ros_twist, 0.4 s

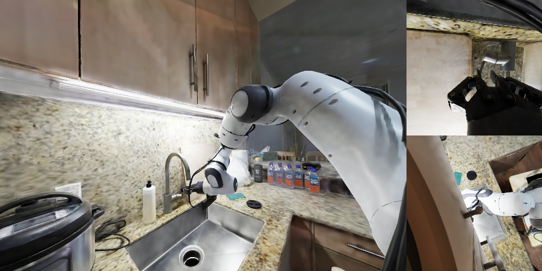R 767 -164 260, 93 24 -26, -25 97 -1, 34. Camera 111 324 587, 70 -71 1, -71 -70 -2

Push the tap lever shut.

twist: {linear: {x: 0.001, y: 0.000, z: -0.003}, angular: {x: 0.00, y: 0.00, z: 0.00}}
gripper: {position: 0.034}
